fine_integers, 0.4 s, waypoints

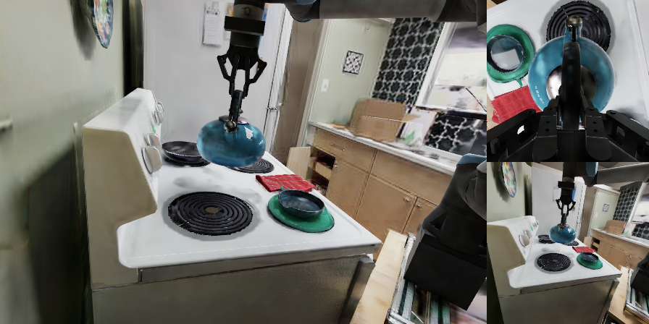R 570 307 300, -1 -1 -100, 80 60 -1, 23. Camera 134 823 323, 57 -76 -31, -76 -63 14
57019,30681,29970,-13996,-28024,161,2290

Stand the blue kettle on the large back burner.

52604,39610,25259,-14029,-28098,5,1234
